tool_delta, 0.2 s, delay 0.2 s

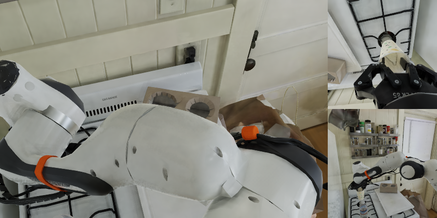R -281 762 492, -3 97 26, -100 -1 -7, 51. Camera 931, 0 79 61, 100 0 0

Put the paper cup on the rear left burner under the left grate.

R497501500500499501501
